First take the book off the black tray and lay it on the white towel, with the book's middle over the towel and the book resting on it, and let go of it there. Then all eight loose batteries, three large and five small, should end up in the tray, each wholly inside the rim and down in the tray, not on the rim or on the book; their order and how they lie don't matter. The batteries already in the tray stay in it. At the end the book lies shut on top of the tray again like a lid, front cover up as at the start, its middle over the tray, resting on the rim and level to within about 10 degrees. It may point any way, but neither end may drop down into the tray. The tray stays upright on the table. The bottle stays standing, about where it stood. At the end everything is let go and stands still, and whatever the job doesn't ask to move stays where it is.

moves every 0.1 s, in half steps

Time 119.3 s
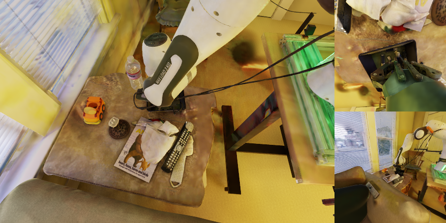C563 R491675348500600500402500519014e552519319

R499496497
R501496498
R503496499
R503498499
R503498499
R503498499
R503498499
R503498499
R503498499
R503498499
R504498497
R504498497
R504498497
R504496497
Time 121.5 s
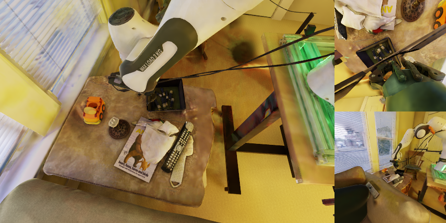C563 R475656353507599509406503535028e554516313

R418562532525520496500
R426570530524518497500
R442566523519512499500
R454560513513506501500
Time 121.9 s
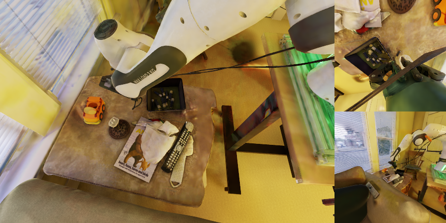C563 R468663358511598516410503543028e552530314

R467554507509502500500
R475548504506502501500
R478536499506500501500
R480524496506500501500
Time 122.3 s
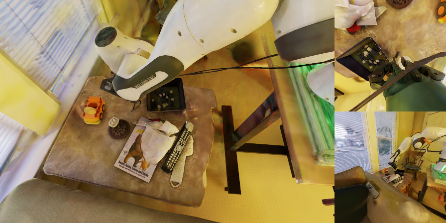C563 R467669360511598518410502543028e552536316

R480516491
R482510490
R484508491
R485508494
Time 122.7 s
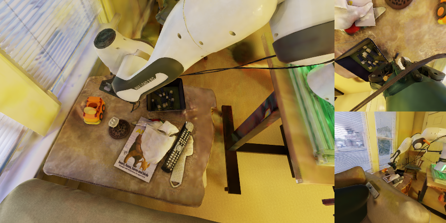C563 R466669360511598518410502543028e552538317

R487510495
R491508495
R495506497
hold
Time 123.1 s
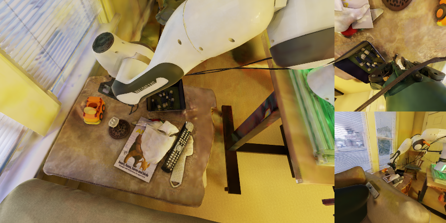C563 R465671359510597520410501543028e552540317

hold
R503496499
R503496499
R503496499
R504498500
R505498498
R505498498
R505498498
R505498498
R505498498
R504498497
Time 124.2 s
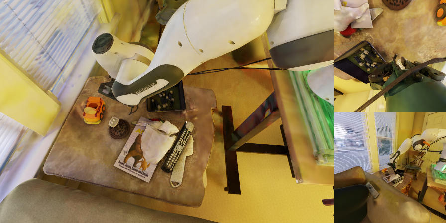C563 R465671359511597521410501543028e552541316

R503498499
R501496498
R501496498
R501496498
R499496497
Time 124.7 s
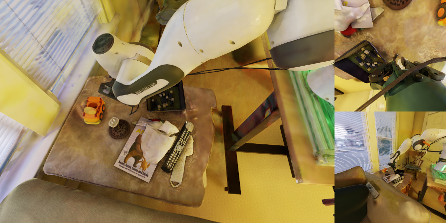C563 R465671359511597521410501543028e552540316

hold
hold
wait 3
R503514504499508502500
R507526508499516502500
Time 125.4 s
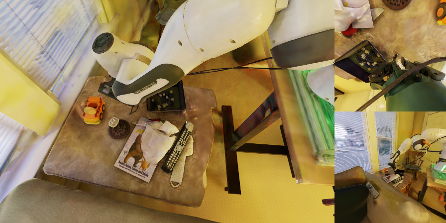C563 R465670359511597520411501545028e552540316

R508536511499516502500
R503544511499510502500
R501548510497506501500
R495548509
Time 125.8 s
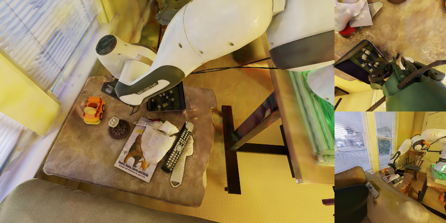C563 R468673361513597520413502549028e552541317

R487546507
R483544506
R480536503e499536536
R480530503e499530531
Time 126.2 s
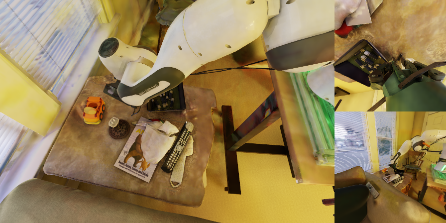C563 R469677361514597519413502550028e552543318

R478524502
R478518506
R478518506
R480518507
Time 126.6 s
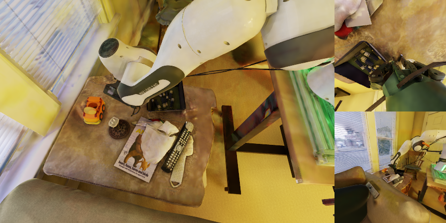C563 R469678361514597519413503550028e552544320

R480516507
R482512504
R485508498
R489502496
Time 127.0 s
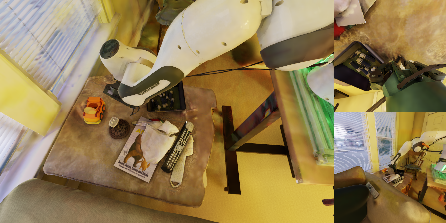C563 R467680362512597519413501550028e552547322

R493498496
R497496496
R500494500
R504496502
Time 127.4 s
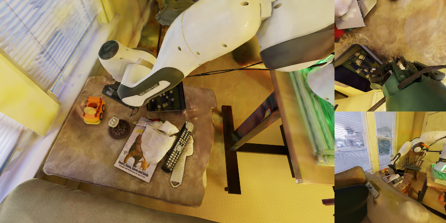C563 R466680361511598519413501550028e552547322

R505496503
R505496503
R505496503
R505496503
R505496503
R504496502
R504496500
R504496500
R504496500
R504496500
R503496499
R503496499
R502496496
R502496496
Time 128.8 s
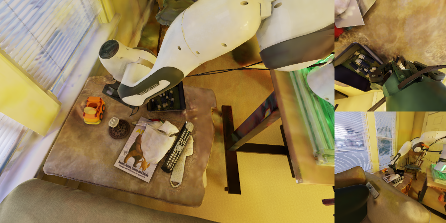C563 R466680362512598519413501550028e552547322

R502496496
R502498496
hold
hold
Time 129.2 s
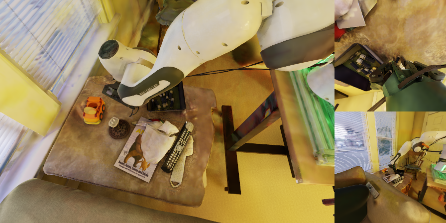C563 R466679361512597519413501550028e552547321

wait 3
R500502500
R500506500
R500506500
R500506500
R500506500500500500472
R500506500500500500472
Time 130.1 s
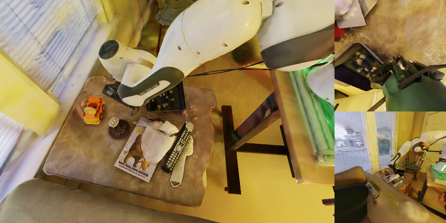C563 R467679361512597519413501550019e552547321

R500504500500500500475
R500504500500500500486
R500504500500500500491
R500504500500500500491
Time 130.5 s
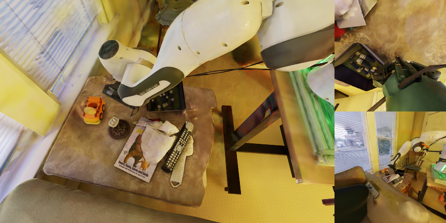C563 R467679361512597519413501550009e552547321

R500504500500500500491
R498504499
R498504499
R498504499
R498504499
R498504499
R498504499
R497486496
R495466493
R492446489
R492426486
R514390471495490502491
R539360458490478501491e506318451
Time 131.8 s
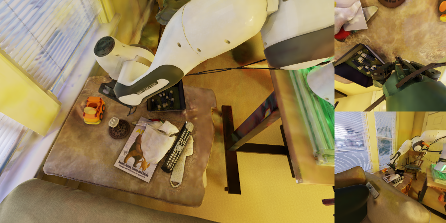C563 R464673360510597520412500547009e552541319

R590378445481456501491e517286457
R636408431474438502491
R682444422470426501491
R720472428470422497491
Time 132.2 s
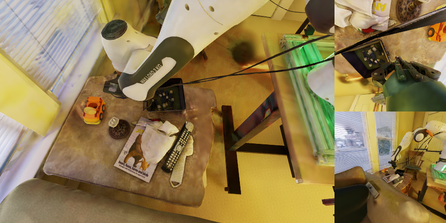C563 R470661351501599512402498519009e553520316

R731518442473428494491
R713548453475436495491
R638550469481456501491
R570546481488474505491
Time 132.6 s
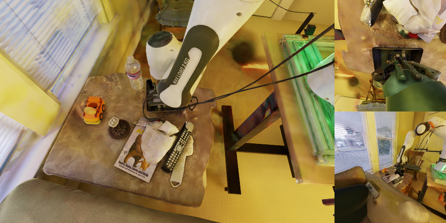C563 R499671345504600502401504490009e554511323

R521518491493488508491
R497502494498494508491
R491492495498498508491
R489488496498498508491
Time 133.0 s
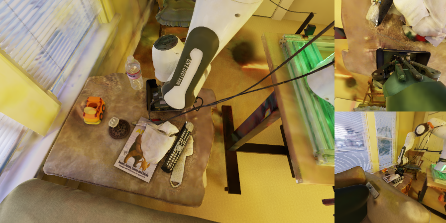C563 R502674344504600500401504486009e553512326

R489488499498498508491
R489488499498500508491
R494490499
R498490499
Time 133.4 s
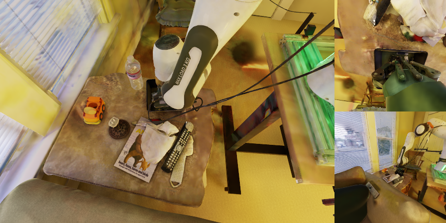C563 R500674344501600500401501486009e553512327

R503490499
R505490498
R505490498
R504492497
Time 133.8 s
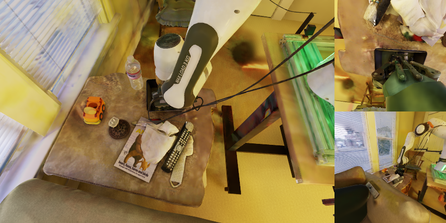C563 R500673344500600500401500486009e553511327

R503494499
hold
hold
hold
